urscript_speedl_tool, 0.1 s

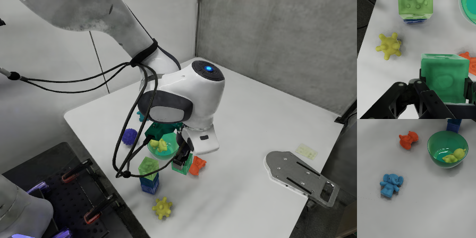R 17 499 337, -12 99 7, 43 -1 90, 48. Camera 706, 0 68 73, 100 -1 0

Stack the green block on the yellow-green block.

speedl(in_tool([0.206, -0.052, 0.023, 0.00, -0.01, -0.11]), a=5)
rq_move(233)
